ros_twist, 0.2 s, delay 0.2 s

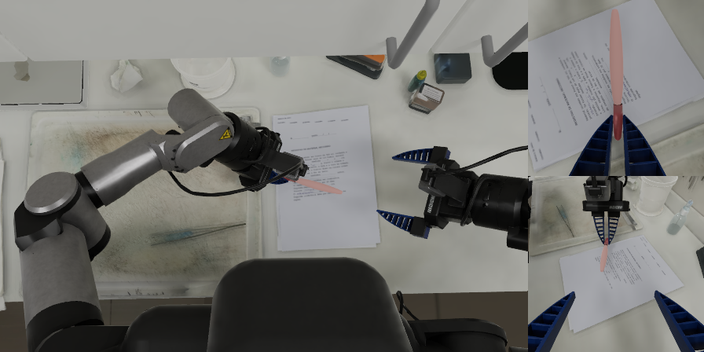R 279 -240 157, 27 74 -62, 94 -33 2, 102. L 324 -40 47, -20 -53 -83, -93 36 0, 12. Camera 129 4 1120, 18 0 -98, -2 -100 0

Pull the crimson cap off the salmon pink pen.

right_twist: {linear: {x: 0.000, y: 0.000, z: 0.000}, angular: {x: 0.00, y: 0.00, z: 0.00}}
right_gripper: {position: 0.102}
left_twist: {linear: {x: -0.033, y: 0.024, z: 0.036}, angular: {x: -0.55, y: 0.24, z: -0.02}}
left_gripper: {position: 0.000}
